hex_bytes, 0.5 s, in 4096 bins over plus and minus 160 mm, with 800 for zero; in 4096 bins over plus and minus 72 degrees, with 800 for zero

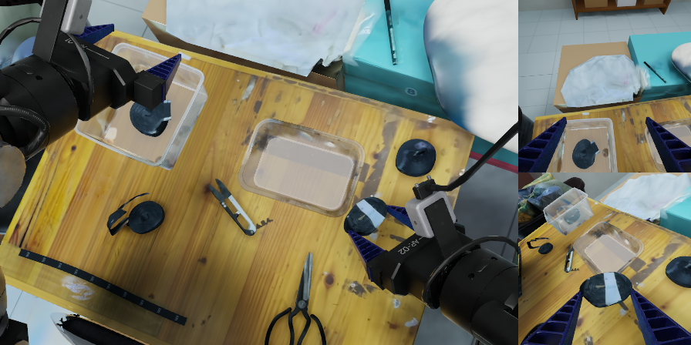R 13 768 133, -63 51 58, 77 33 55, 63. L -261 616 341, 40 59 70, 88 -1 -48, 103. Camera 857, -17 95 26, 98 18 0

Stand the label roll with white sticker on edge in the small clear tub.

9027FD97967971ABBAC62800800800800800800000
